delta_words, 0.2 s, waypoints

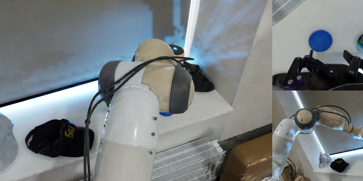R 131 863 907, -4 98 20, -98 -8 16, 88. Camera 907, 0 66 75, 100 0 0

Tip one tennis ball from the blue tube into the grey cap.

R left 18 up 12 near 23 tipaway 7 ccw 9 tipleft 1
